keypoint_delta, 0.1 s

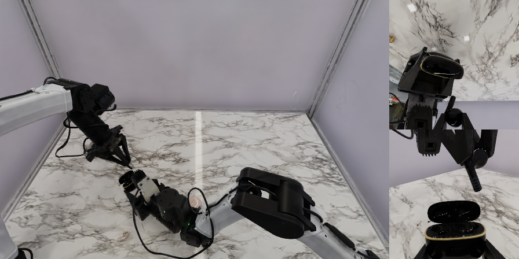R -175 604 420, -76 8 64, 64 -4 77, 53. L -194 514 451, 53 84 -15, 20 4 98, 17. Camera 673, 1 66 75, 100 -2 0

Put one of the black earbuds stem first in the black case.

R500500500507500509493500491 L500500500499500495501501504
